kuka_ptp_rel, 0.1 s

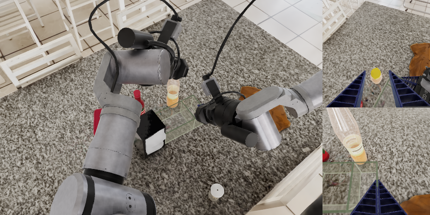R joints -48 -37 82 -96 7 68 13, 439 -138 61, 76 -5 -65, -7 -100 0, 3. L joints -57 23 -36 -74 59 52 109, 523 -84 225, 39 -67 -64, -87 -50 0, 49. Camera 121 230 770, 46 -30 -84, -55 -83 0

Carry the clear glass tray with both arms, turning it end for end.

R: GRIP(0.0)
L: PTP_REL {A1 0.03, A2 0.04, A3 -0.07, A4 -0.10, A5 0.05, A6 0.14, A7 0.11}
L: GRIP(47.9)
